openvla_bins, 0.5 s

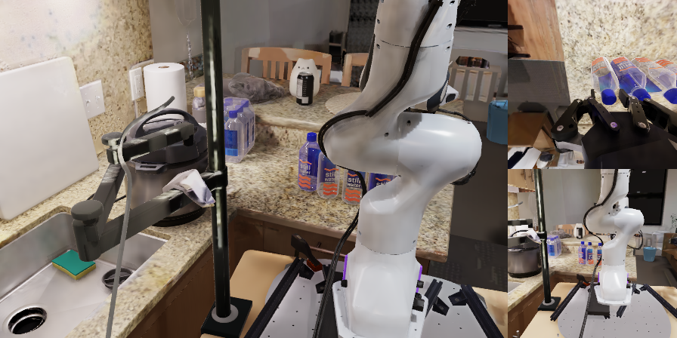R 427 -34 1235, 10 75 66, -93 -15 32, 55. Camera 823, 0 -90 -43

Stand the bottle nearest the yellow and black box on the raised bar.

128 128 128 128 128 128 159
